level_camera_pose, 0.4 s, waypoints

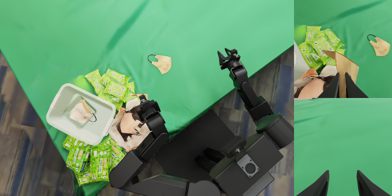R 422 1279 419, -35 38 86, 93 1 38, 42. L -17 1147 127, -34 69 64, 88 0 47, 8. Camera 1437, 0 99 12, 100 0 0
R606820355465538586593501538042 L496787282466569564588500547008

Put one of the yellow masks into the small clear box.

R606820355465538586593501537042 L455775279446570548567500574000
